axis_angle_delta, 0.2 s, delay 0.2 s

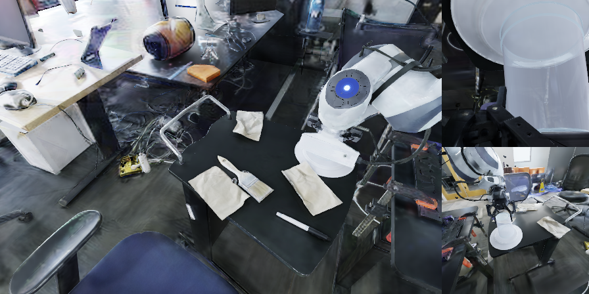R 370 -57 97, -7 -64 -77, 99 -11 0, 75. Camera 425 588 577, 32 -64 -70, -90 -44 -1

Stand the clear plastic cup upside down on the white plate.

position: -0.3 0.0 0.2; rotation: -0.63 0.63 -0.46 0.4; gripper: 3.5
